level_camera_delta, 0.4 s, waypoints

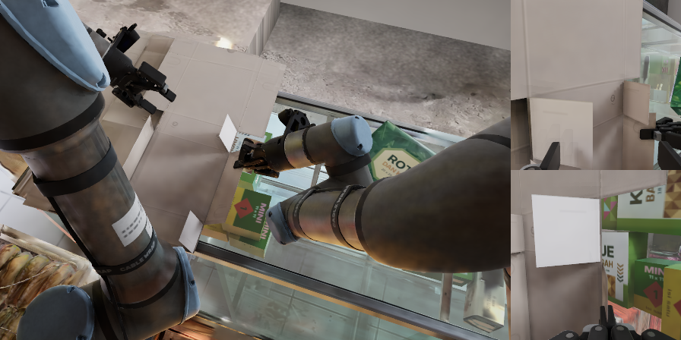R -41 775 481, -72 66 20, 64 75 -18, 2. L -217 705 602, 68 71 -18, 68 -71 -19, 87. Camera 811, 0 86 52, 100 0 0

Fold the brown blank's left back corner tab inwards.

R500500500500499500498 L465497510500500502501
